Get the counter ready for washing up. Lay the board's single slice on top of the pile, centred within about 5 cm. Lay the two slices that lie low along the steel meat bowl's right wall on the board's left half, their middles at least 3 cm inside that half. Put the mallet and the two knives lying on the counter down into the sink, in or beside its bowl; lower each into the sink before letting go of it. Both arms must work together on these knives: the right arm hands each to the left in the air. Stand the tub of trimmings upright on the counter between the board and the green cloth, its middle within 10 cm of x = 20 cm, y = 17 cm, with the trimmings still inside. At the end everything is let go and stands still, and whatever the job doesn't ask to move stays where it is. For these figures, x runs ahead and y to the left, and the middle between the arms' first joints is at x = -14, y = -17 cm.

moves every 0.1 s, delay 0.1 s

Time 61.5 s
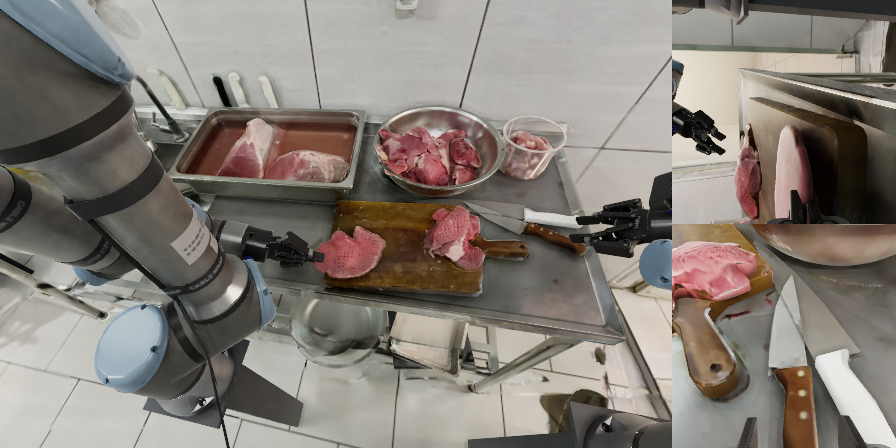C554 R611649347440567544559500581052 L474652338594531487469595504005

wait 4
L500495500
L500489499
L501479499
L501470499
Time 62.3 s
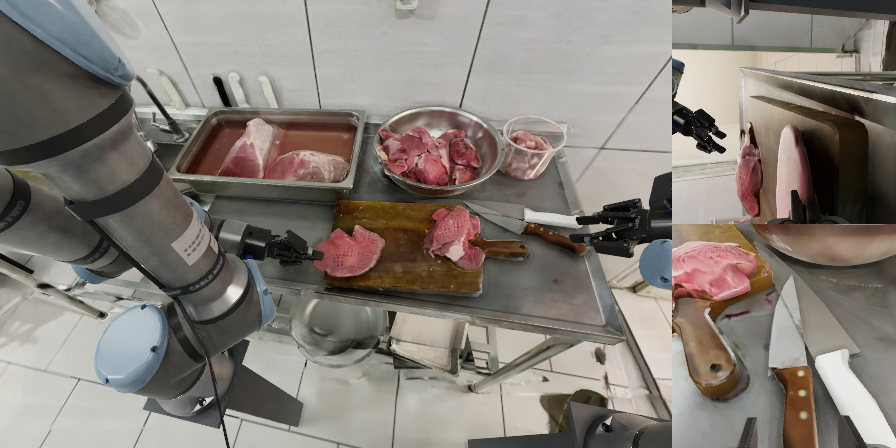C554 R611649347440567544559500581052 L474651339594531487469595504005

L512462496
L524457493
L541453489500502500497
L554451485
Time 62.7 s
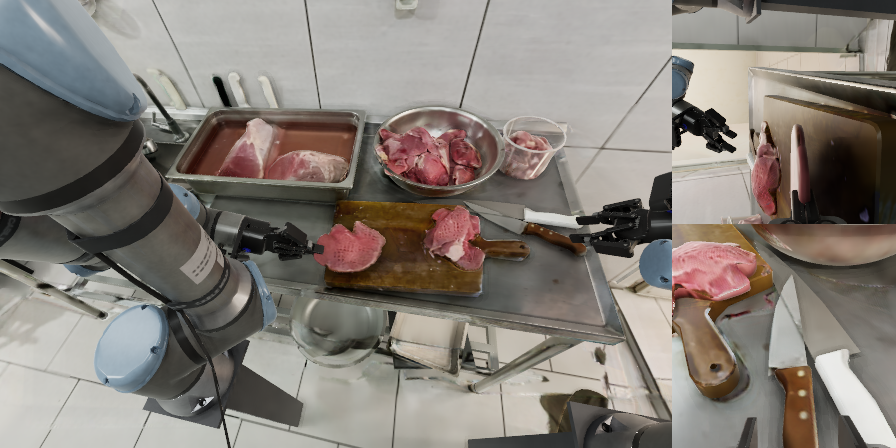C554 R611649347440567544559500581052 L476643339594531487469595504003

L564449483500503501497
L570448481500503501497
L572448480500503501497
L556459484
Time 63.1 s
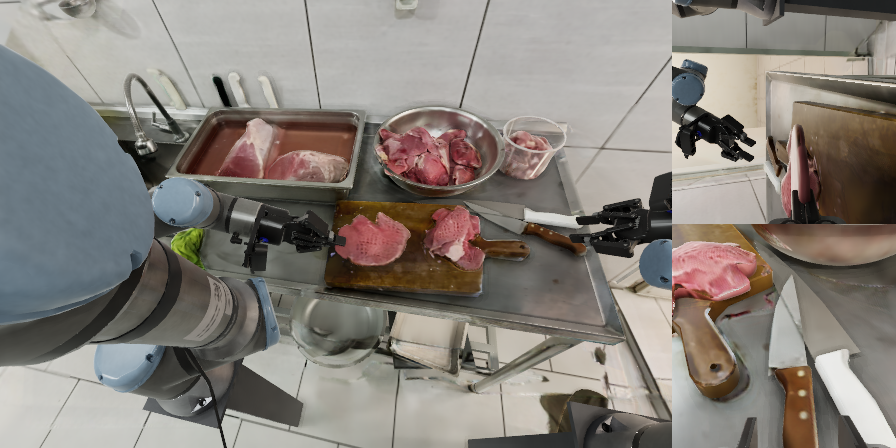C554 R611649347440567544559500581052 L490631336594532486468595505003

L557459483
L558458483500502500497
L563454482500503500497
L569451480500503501497
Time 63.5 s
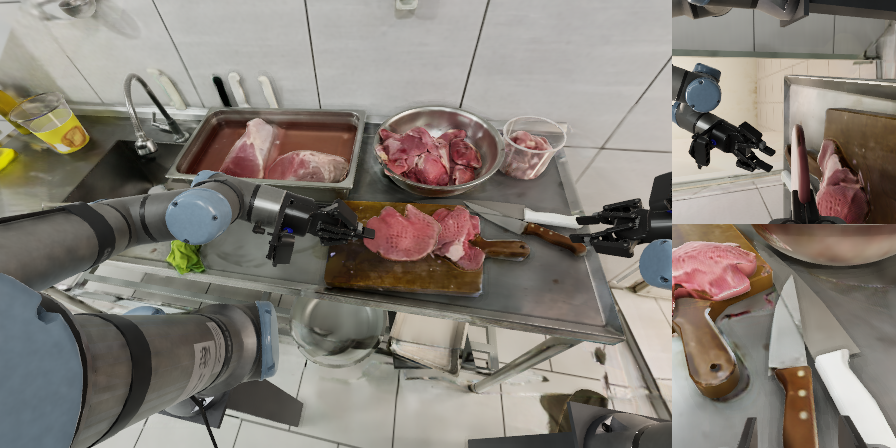C554 R611649347440567544559500581052 L504621332593533484467594505003

L572448478500503500497
L556459481
L549463483500502500497
L544468485
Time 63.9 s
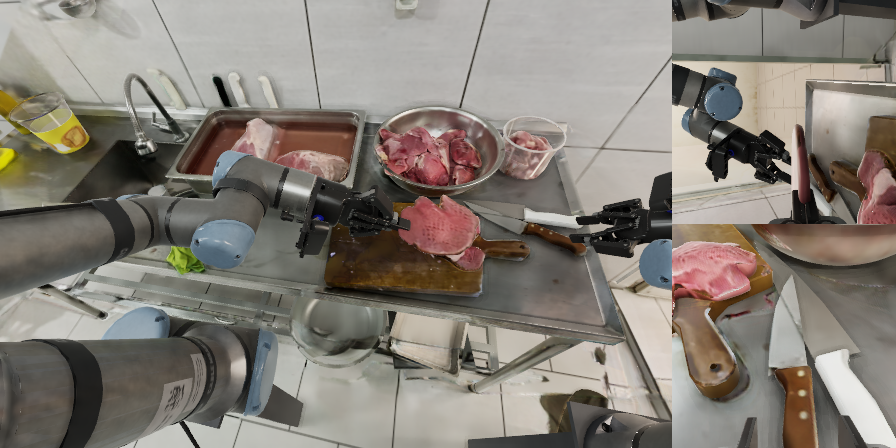C554 R611649347440567544559500581052 L519611329592534482466594506003

L531477489
L521485493
L512492495
L506496497
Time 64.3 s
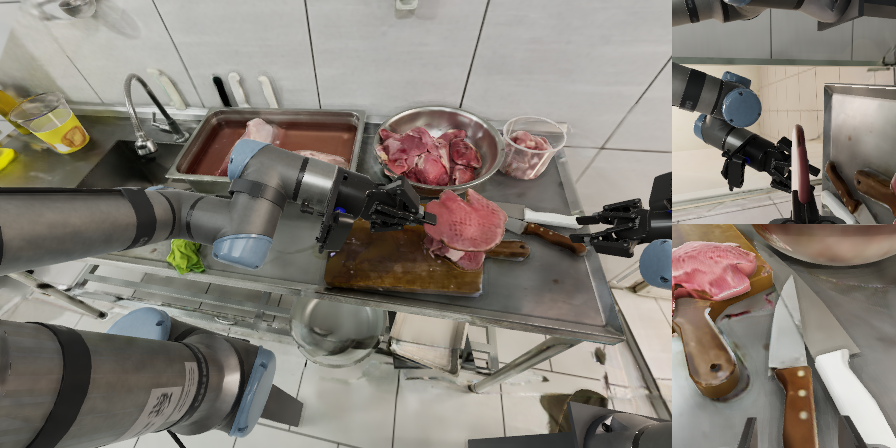C554 R611649347440567544559500581052 L527605326592534481466594506003

L503499498
hold
hold
hold
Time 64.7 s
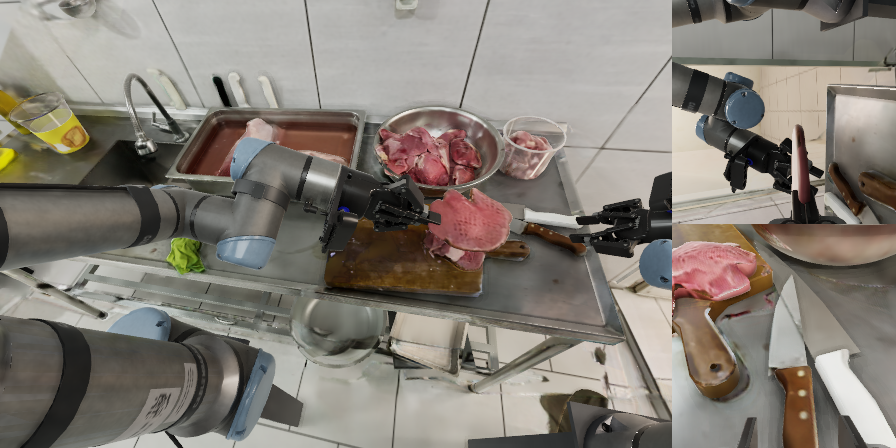C554 R611649347440567544559500581052 L529604326592534481467594506003

L500502503
L503508510
L507516520
L511528531
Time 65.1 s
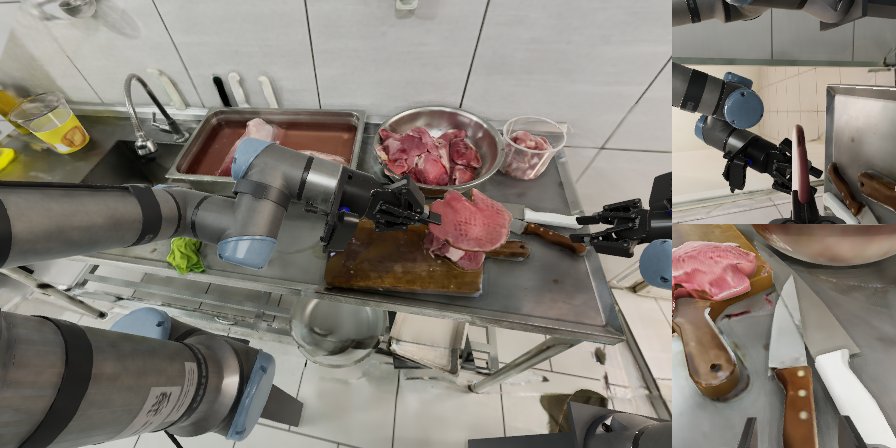C554 R611649347440567544559500581052 L529604326592534481466594506003

L515540541
L518553546
L519565548
L519574546
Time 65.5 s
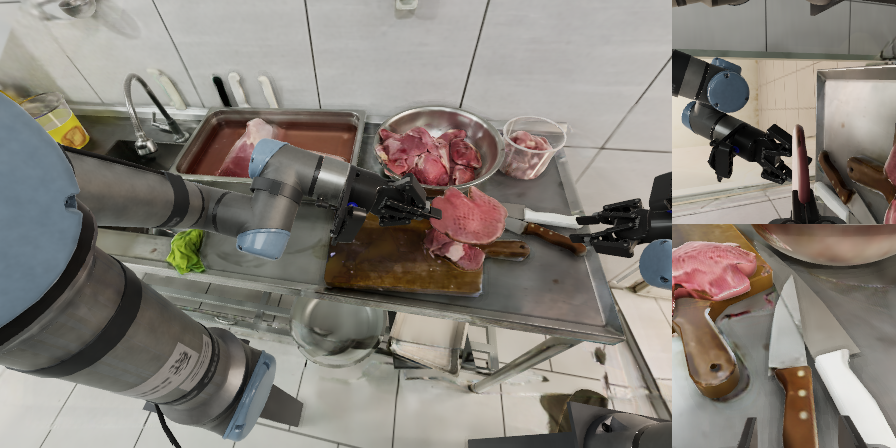C554 R611649347440567544559500581052 L532613335592534481466594506003

L517579540
L515577532
L511569524
L508554516
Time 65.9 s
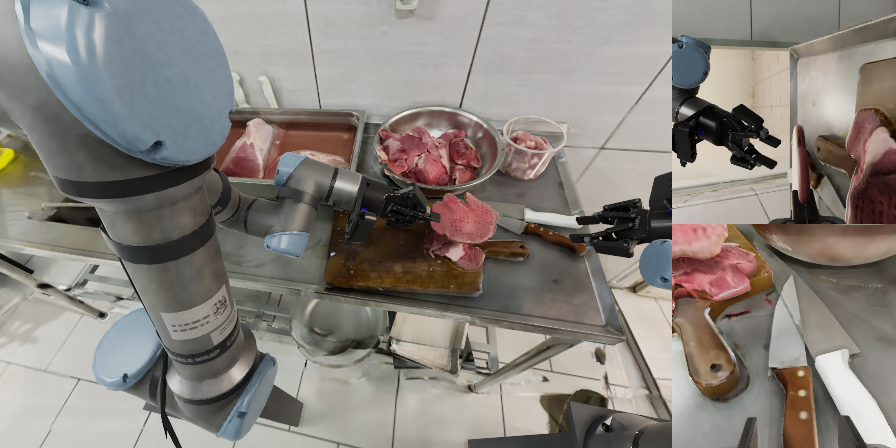C554 R611649347440567544559500581052 L537631345592534481466594506003

L504537510
L502522505
L501511503
L500505501
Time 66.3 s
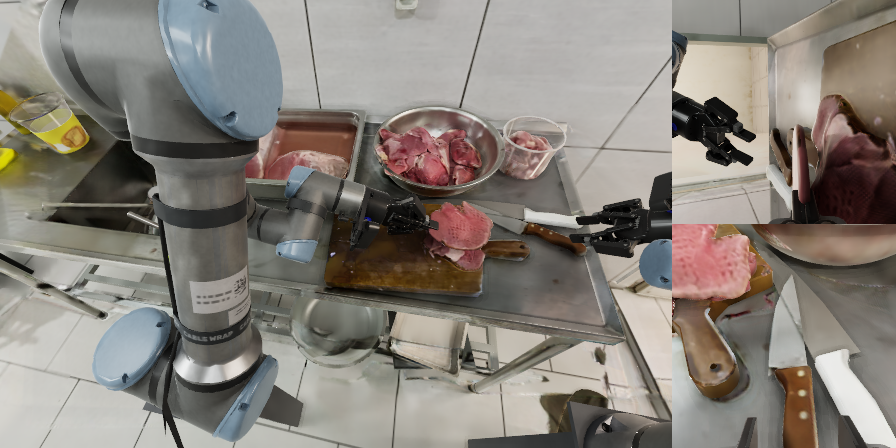C554 R611649347440567544559500581052 L538641348592534481466594506003

L500502501
hold
hold
hold
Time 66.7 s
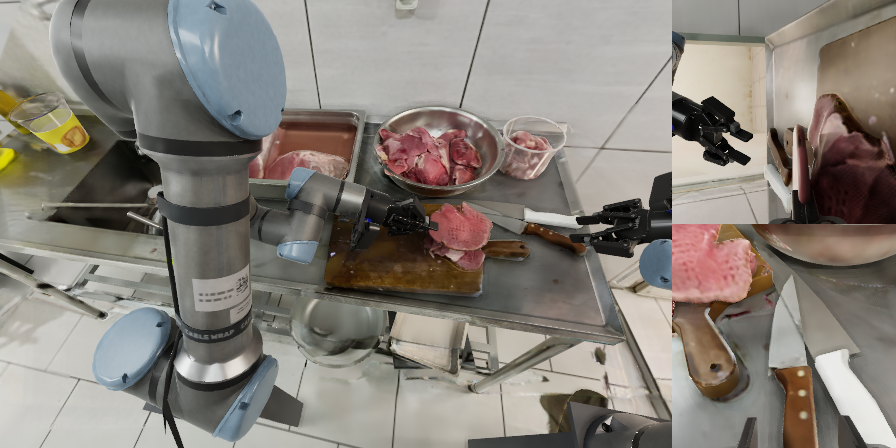C554 R611649347440567544559500581052 L538642348592534481466594506003

L500502500
L500504500
L499506500
L499508500
L499508500500501500514
L498506501500500500511
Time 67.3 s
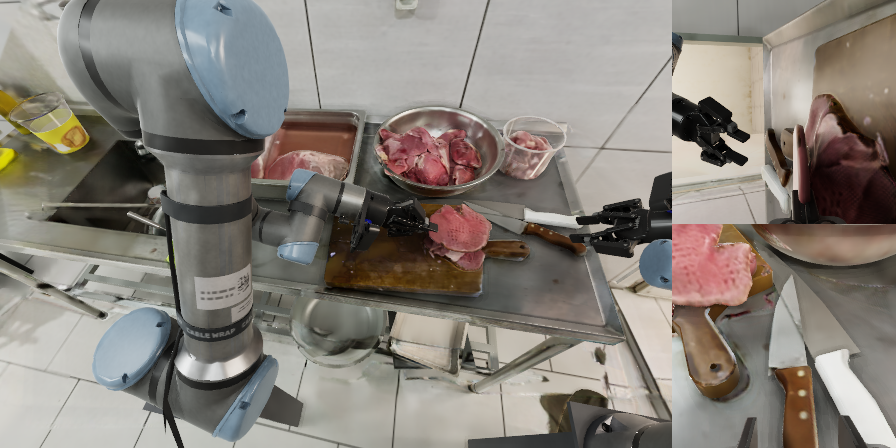C554 R611649347440567544559500581052 L538643348592534481466594506003

L497505501500500500523
L495504501500500500523
L490503502500500500519
L486501502500500500513
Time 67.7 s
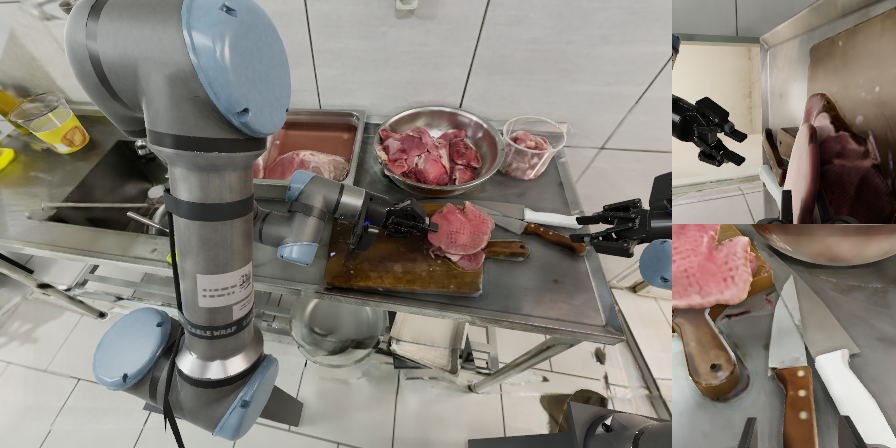C554 R611649347440567544559500581052 L538645349592534481466594507018

L482500503500500500506
L479498504
L478496503
L478493503
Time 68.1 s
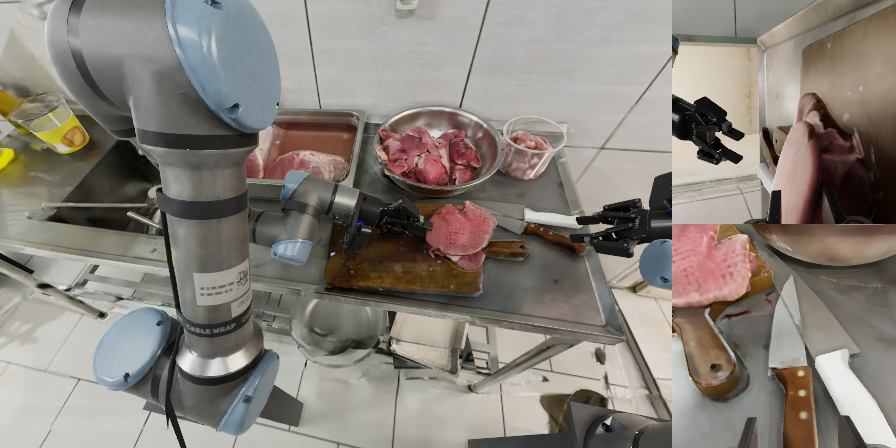C554 R611649347440567544559500581052 L534645349592534481466594507028

L479491502
L474480502501501500500
L470471502502502501500
L467465501508507502500
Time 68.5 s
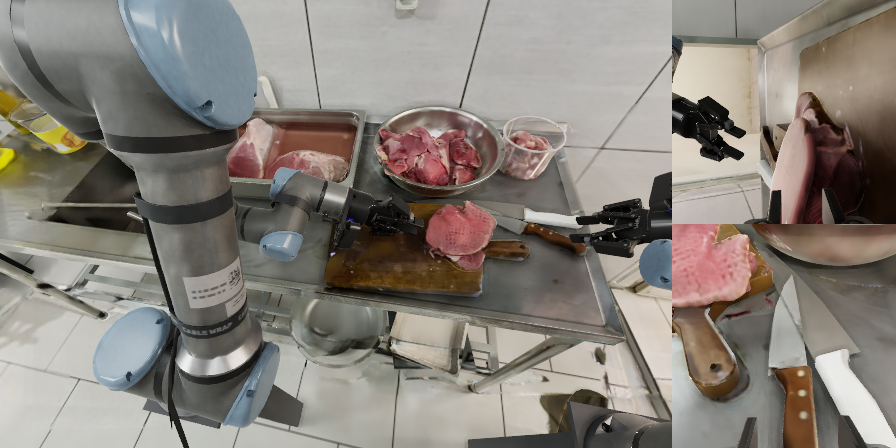C554 R611649347440567544559500581052 L529643350592534481466594507028

L466464501514511503500
L467465500519515504505
L468465500523517504505
L469465500525519505507
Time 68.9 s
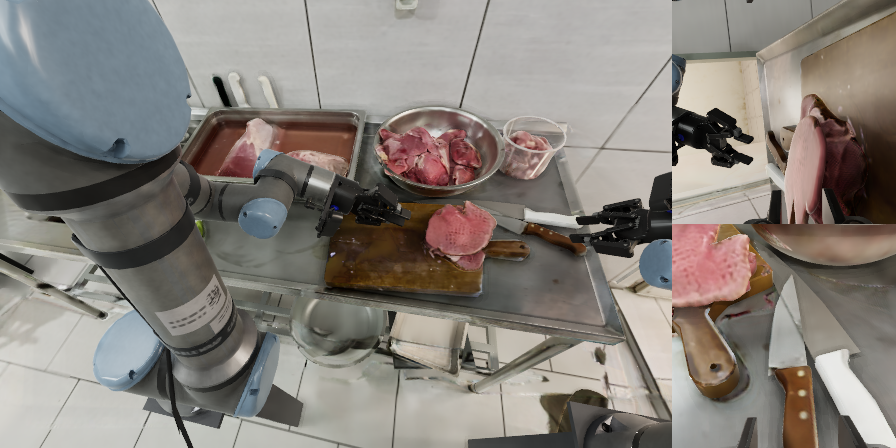C554 R611649347440567544559500581052 L521635351590539478465592519028

L469466500526520505507
L469466501527521505507
L469466501527521505500
L469467502527521505505
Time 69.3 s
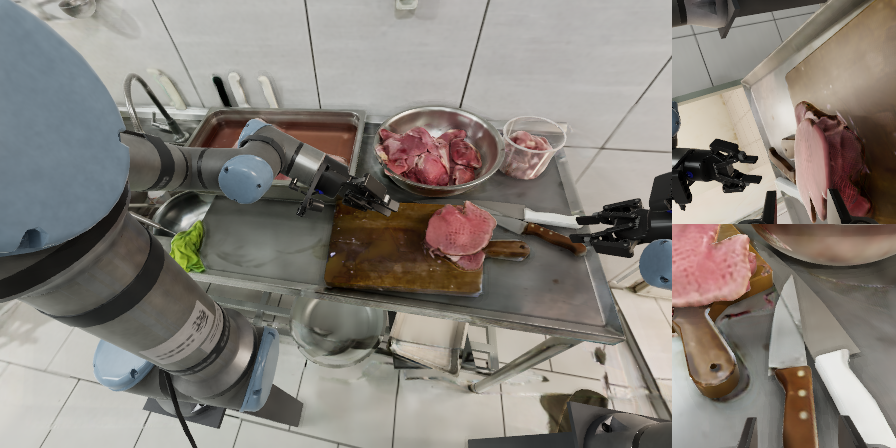C554 R611649347440567544559500581052 L514627352584547473467584543034

L469467502527521505505
L469467502527521505505
L469467502527521505500
L469467502527520506506
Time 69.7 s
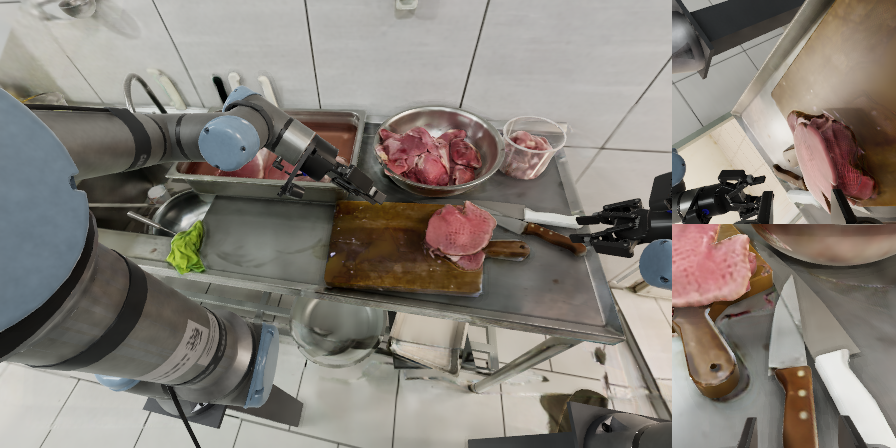C554 R611649347440567544559500581052 L506619352577557470473570566039

L469467503527520506505
L469467503527520506506
L469467503527520506505
L469468503527521505506
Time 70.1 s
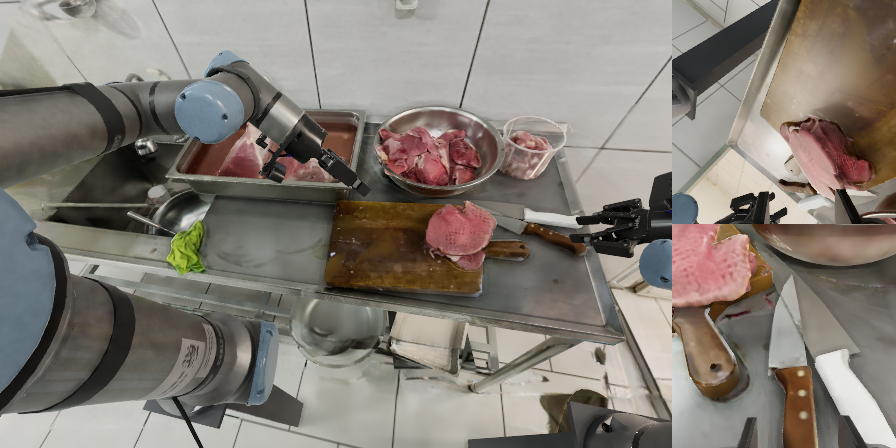C554 R611649347440567544559500581052 L499611353569567472483552584043

L469468503527521505500
L469468504527521505505
L469467504527521506500
L469467504527520506505
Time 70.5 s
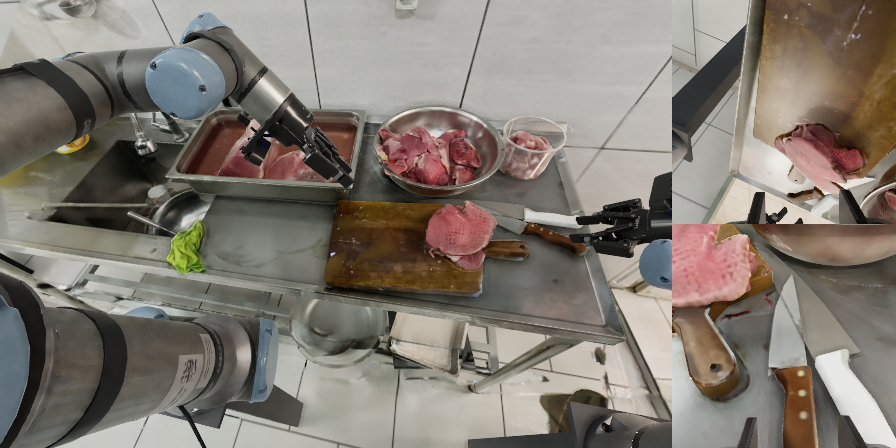C554 R611649347440567544559500581052 L492604354561575477497531595048

L469467504527520506500
L472471503524518505500
L476474503521516504500
L483482502514511503500
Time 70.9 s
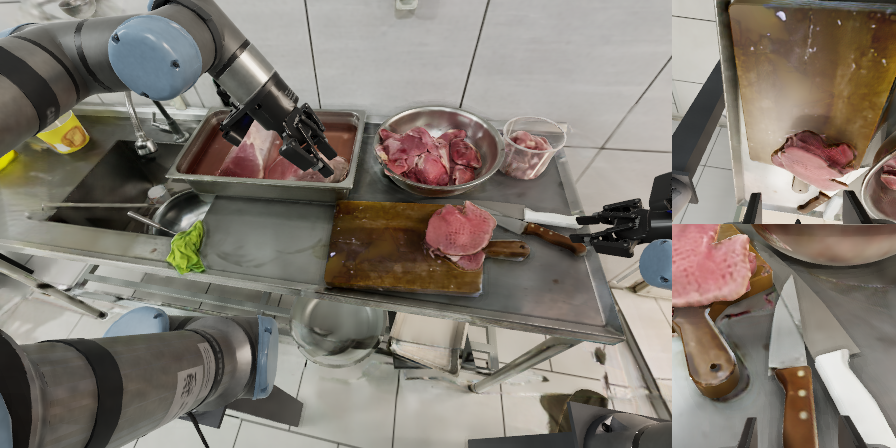C554 R611649347440567544559500581052 L485596355555582485513510599052

L489488501509507502500
L494493500505504501500
L497496500503502501500
L498498500
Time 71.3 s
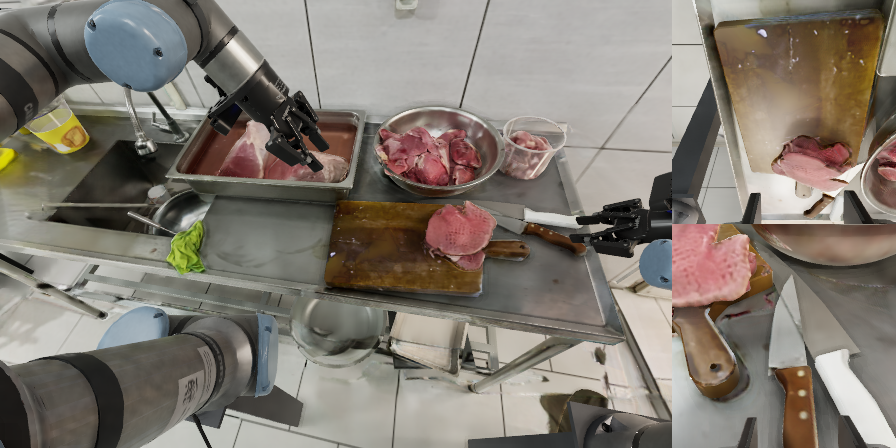C554 R611649347440567544559500581052 L482593356552585489520501598053

hold
hold
hold
hold
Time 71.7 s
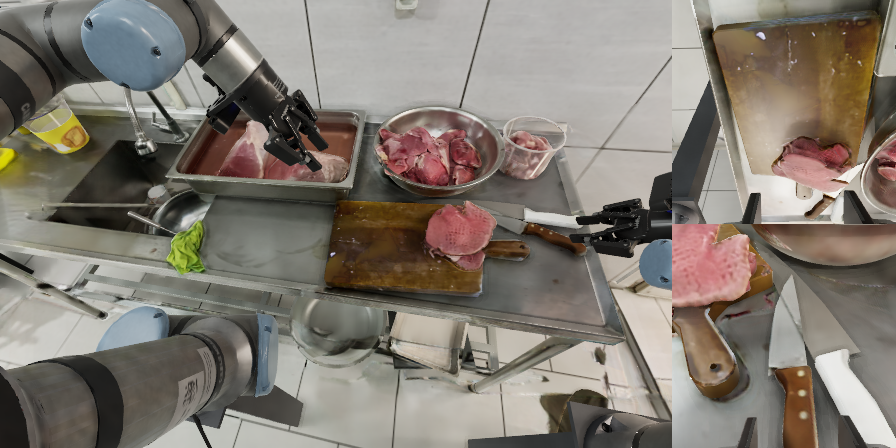C554 R611649347440567544559500581052 L481592355552585489521500598053

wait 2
R499503501500500500495
R498506502500500500495
R496511504500500500494
R494515506
R493517507500499500500
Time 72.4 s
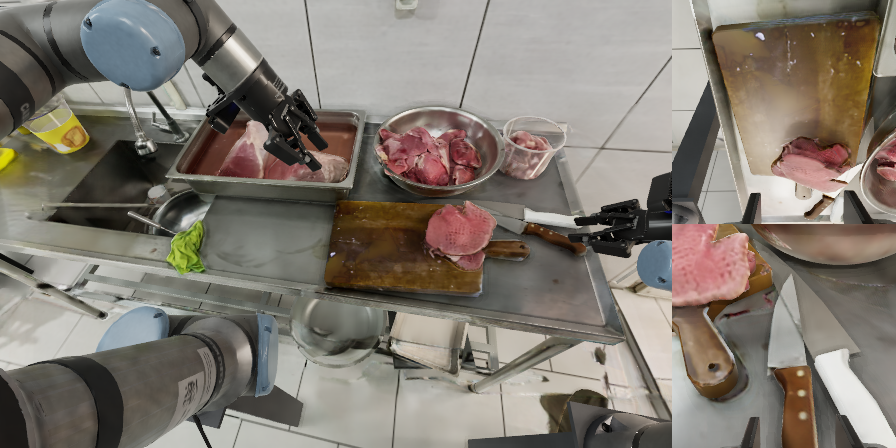C554 R611650348440567544559500581048 L481592356552585490521500598053

R493518507
R493518506
R494518506
R494517505
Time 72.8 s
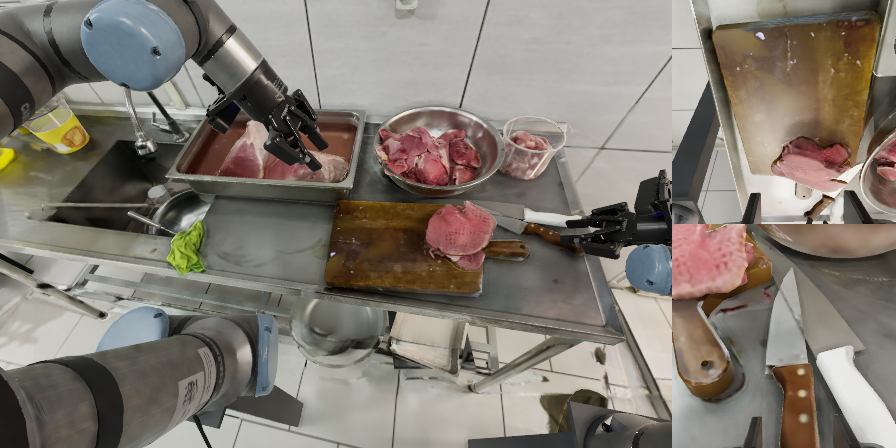C554 R609654349440567543559500581046 L481592356552585490520500598053

R494517505
R494516505
R495514504
R496512504
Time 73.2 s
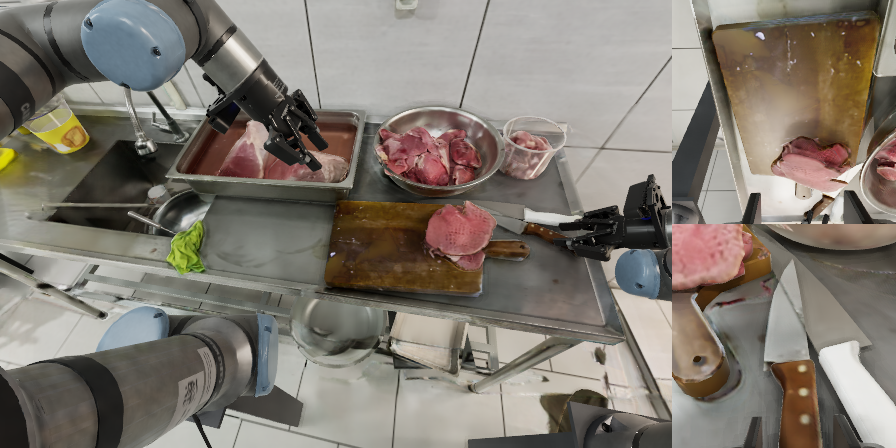C554 R608658350440567543559500581046 L481592356552585489520500598053

R497509503
R498506502
R498504501
R499502501500500500460
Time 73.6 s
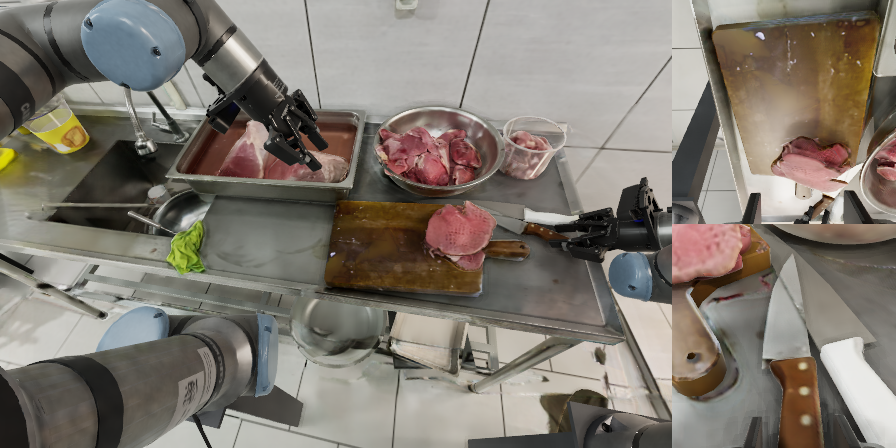C554 R607660351440567543559500581046 L481592356552585489520500598053

R499501501500500500460
R500501501500500500460
hold
R500500500500500500465
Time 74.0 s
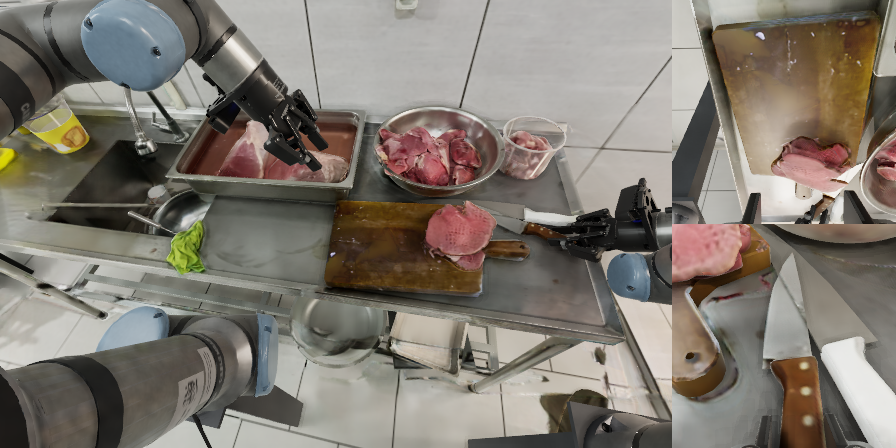C554 R607661351440567543559500581033 L481592356552585489520500598053

R500500500500500500468
R500500499500500500468
R500500499500500500468
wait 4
R502495498
R504490497
R517478488
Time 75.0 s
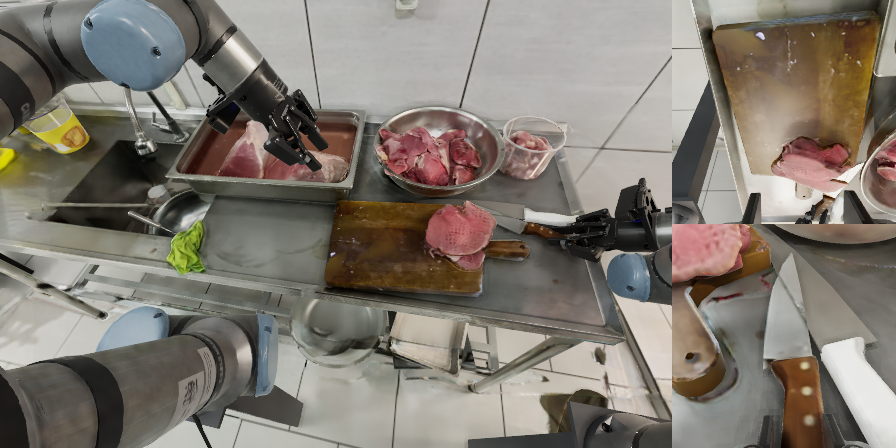C554 R607661351440567543559500581032 L481592356552585489520500598053

R529466481
R533452477
R533441477
R523429483
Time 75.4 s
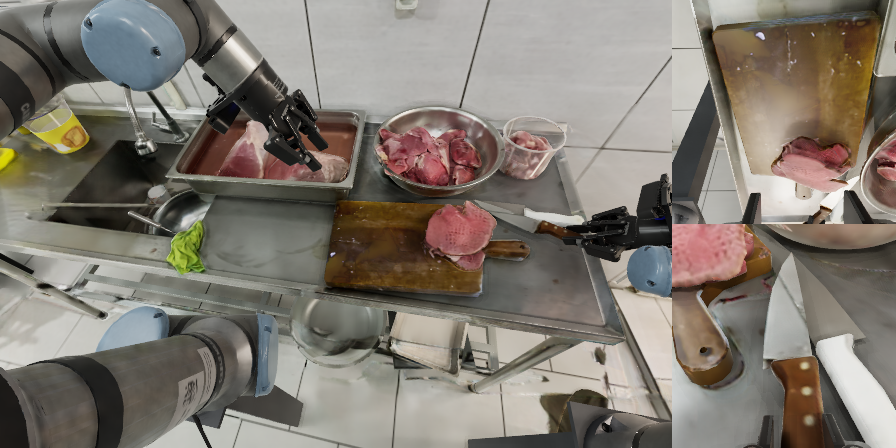C554 R612654347440567543559500581032 L481592356552585489520500598053

R514420489
R494421495
R478424499
R468438501
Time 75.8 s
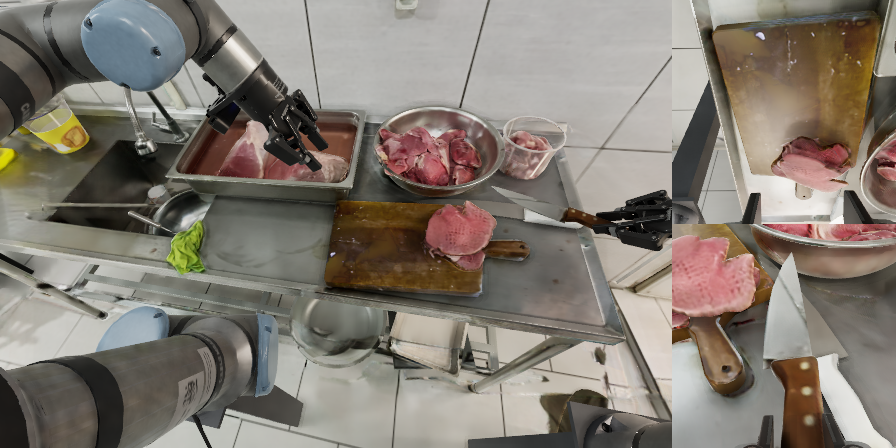C554 R616637344440567543559500581032 L481592356552585489520500598053

R463450502
R471466502
R480479502
R488489501
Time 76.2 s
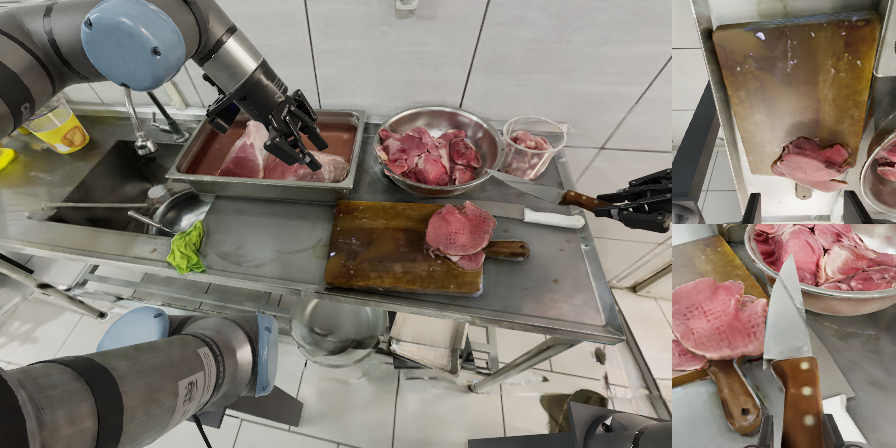C554 R608624345440567543559500581032 L481592356552585489520500598053

R494494500
R497497500
R498498500
hold
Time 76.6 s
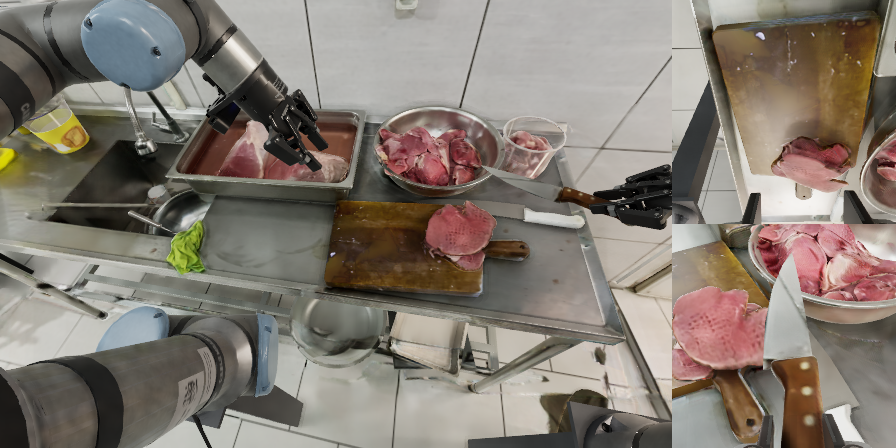C554 R606622345440567543559500581032 L481592356552585489520500598053

hold
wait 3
R497499503500499500490
R488498509499497499490
R472494519499495499490
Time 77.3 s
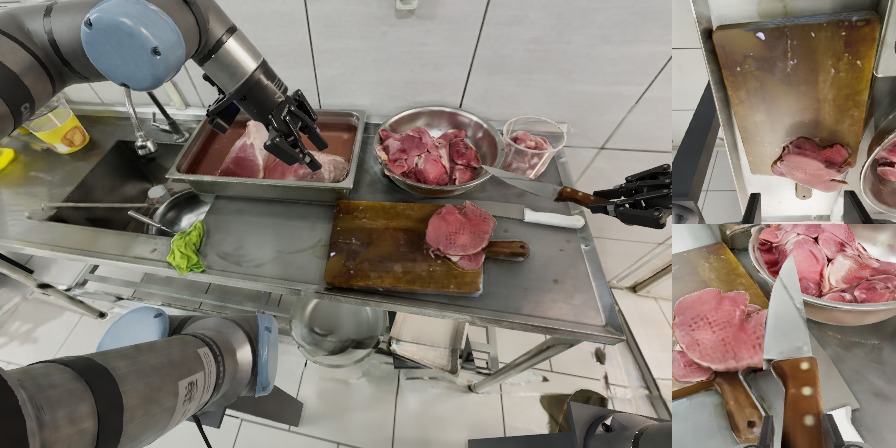C554 R606622345440567543558500581032 L481592356552585489520500598053

R451490531498492498490
R427486540498489497490
R403482546498486497490
R379477546499484497490
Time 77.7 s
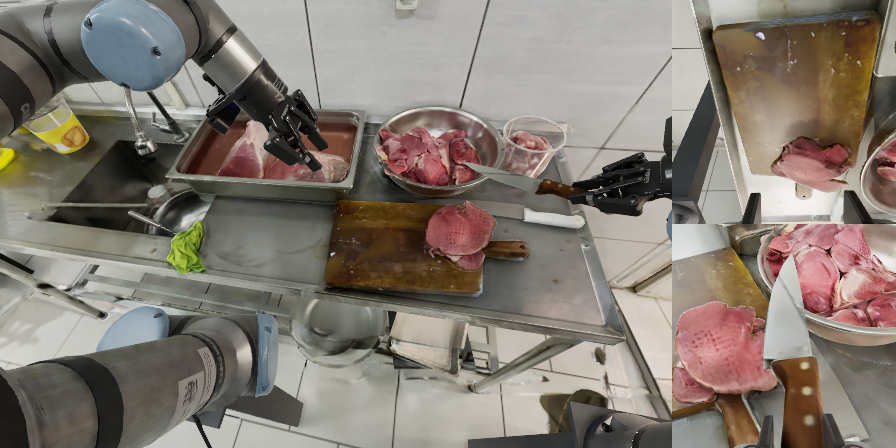C554 R596620351438568539553500585032 L481592356552585489520500598053

R400482535499487498490
R384479530500487498490
R370476522500486499490
R393480515500489499490
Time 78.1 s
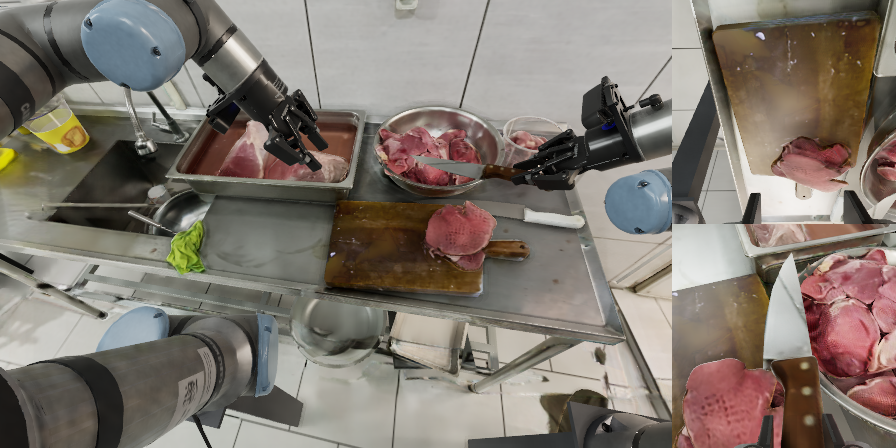C554 R570615361436570531543500590032 L481592356552585489520500598053

R376476507500488500490
R365474496500488500490
R391479494500490501490
R381477485500489501490
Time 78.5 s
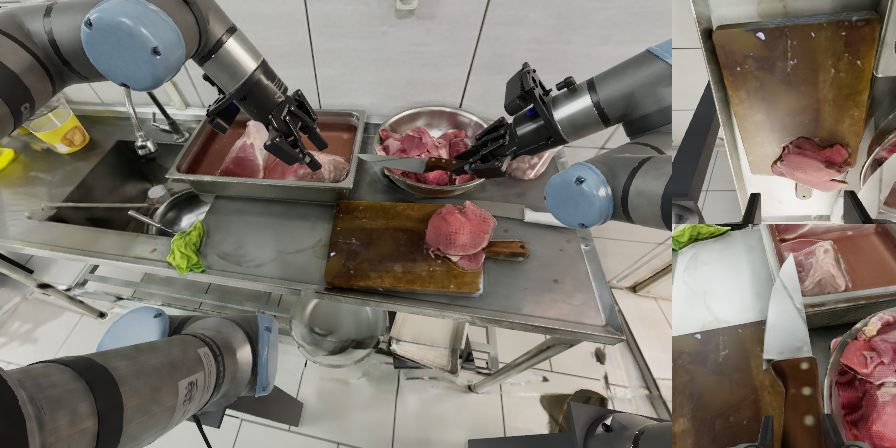C554 R540610363433570524534500594032 L481592356552585489520500598053

R380476476500490502490
R380476470500490502490
R391477467500491502490
R415482471500493502490
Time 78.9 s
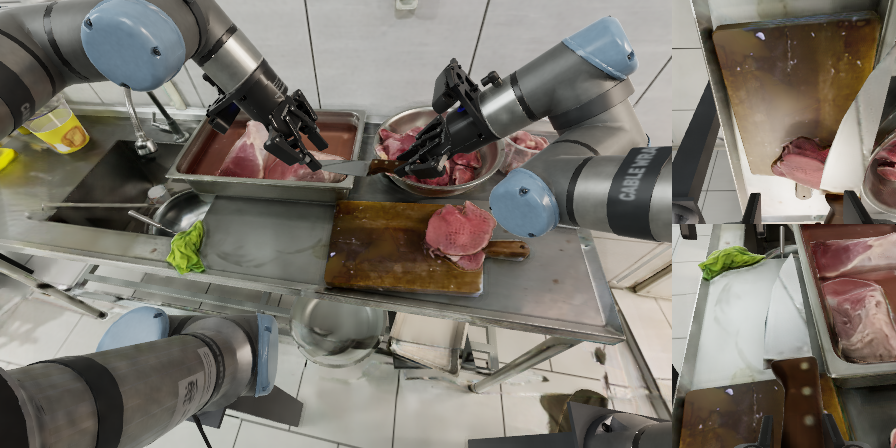C554 R512604359430569518525500597032 L481592356552585489520500598053

R443488479500495502490
R466493488500497501490
R482497494
R491498498
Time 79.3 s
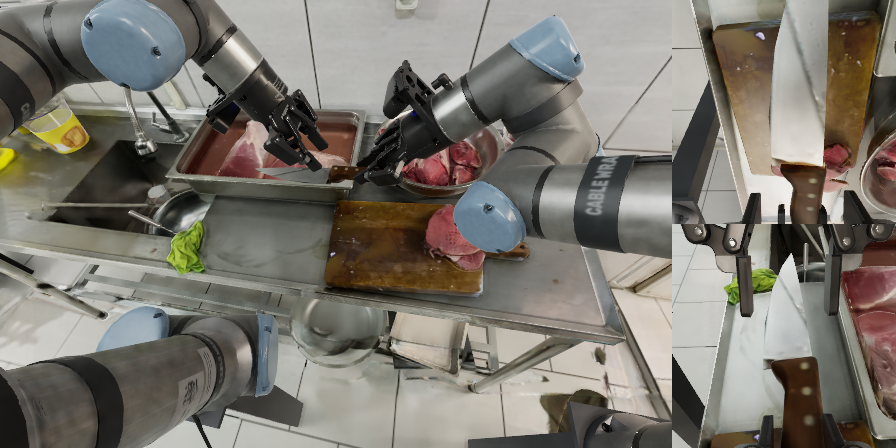C554 R496600353429568515521500598032 L481592356552585489520500598053

R496499499
R498500500
hold
hold
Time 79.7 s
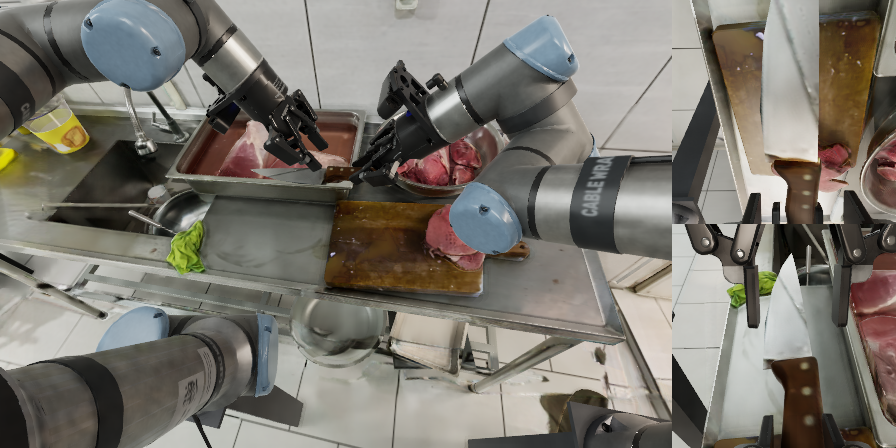C554 R494600353428568514520500598032 L481592356552585489520500598053

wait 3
L501502499
L503504499
L506509498
L508512497
L510515497
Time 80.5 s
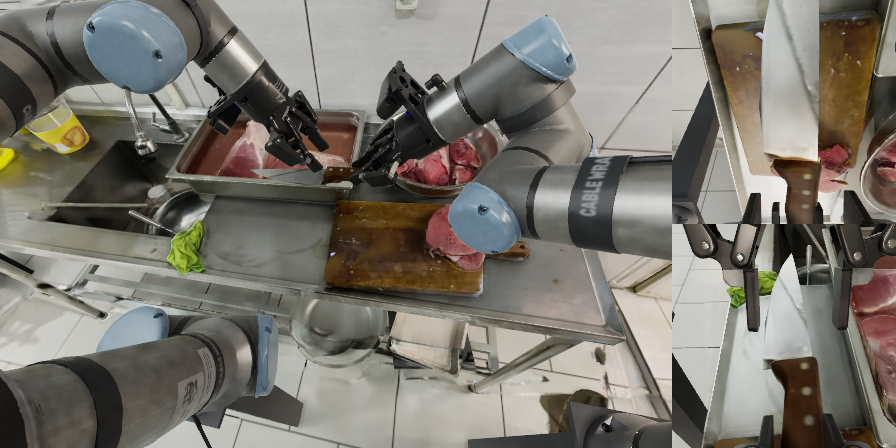C554 R494600353428568514520500598032 L482593355552585490520499598053

L511517497
L511517497
L511517497
L511517497
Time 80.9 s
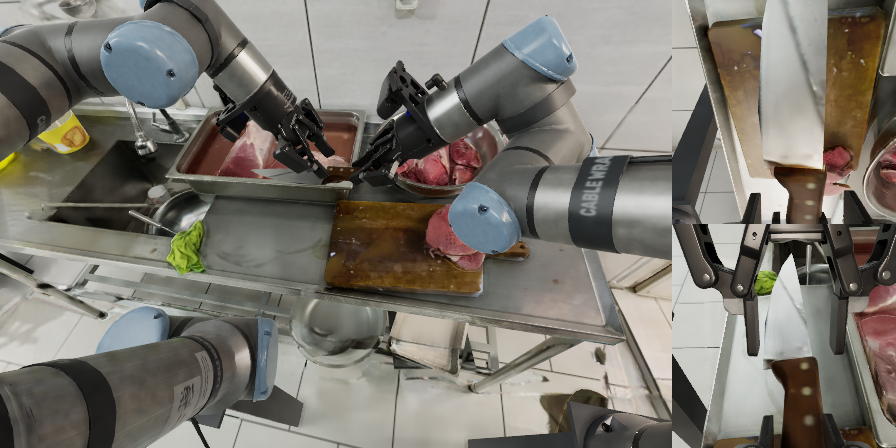C554 R494600353429568514520500598032 L484597355552585490520499598053

L510517498
L509514498
L507512498
L505508499
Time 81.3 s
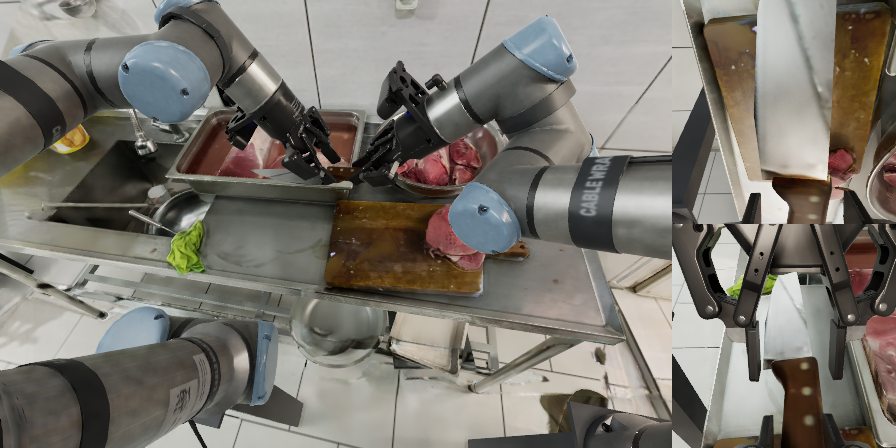C554 R494600353429568514520500598032 L486601354552585490520499598053

L503505499
L502503499499500500460
L501502499499500500460
L501501499499500500460
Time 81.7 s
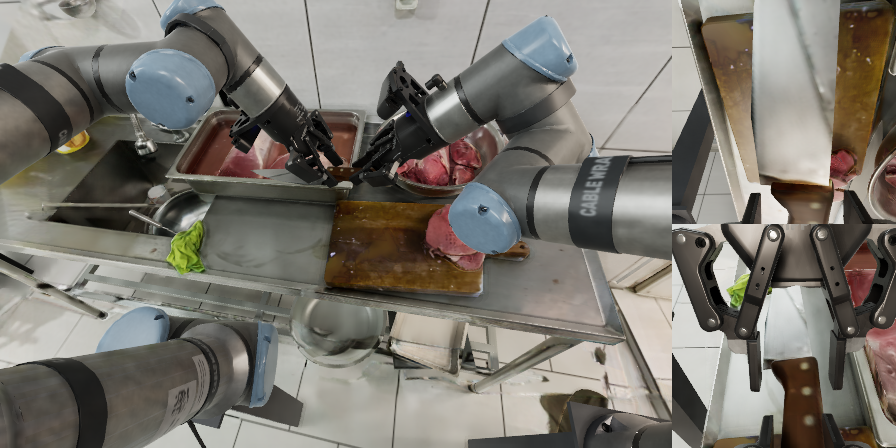C554 R494600353429568514520500598032 L487602354552585490520500598053

hold
L500501499500500500460
L500500499500500500466
L500500500500500500466
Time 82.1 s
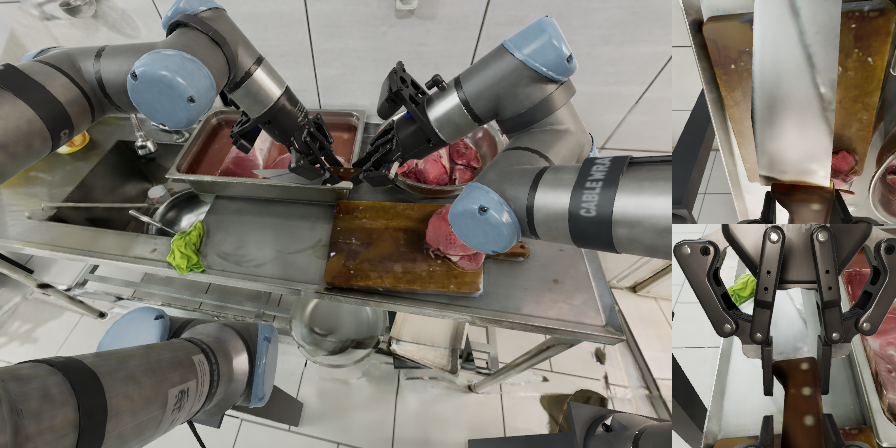C554 R494600353429568514520500598032 L487602354552585489520500598034

L500500500500500500466
hold
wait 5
R500499500500500500519
R500499500500500500519
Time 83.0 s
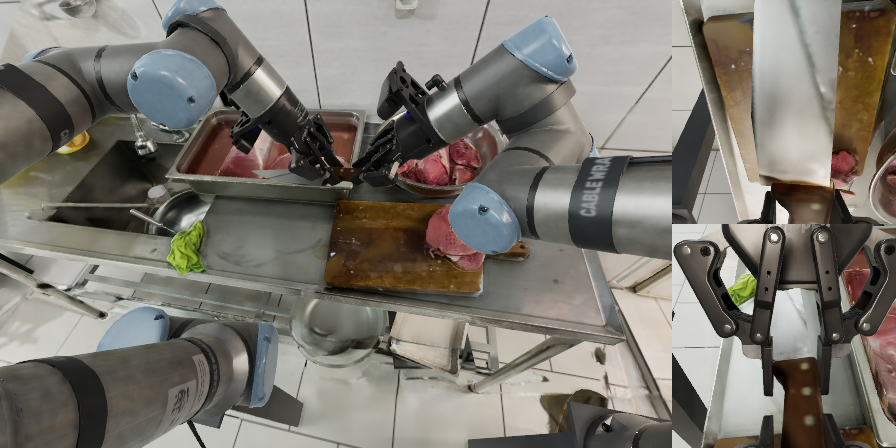C554 R494600353429569514520500598032 L487602354552585489520500598034

R500499500500500500519
R500499500500500500519
R500499500500500500518
hold
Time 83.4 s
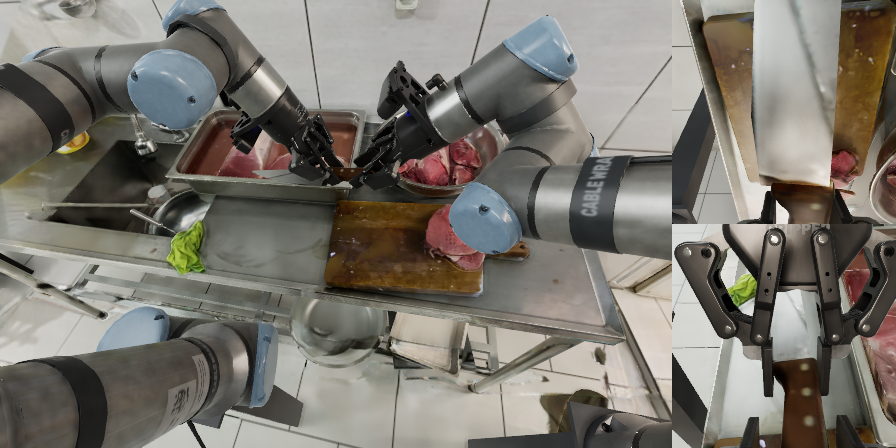C554 R494600353429568514520500598050 L487602354552585489520500598034

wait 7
R504497500
R509493499
R513489499
R516487499
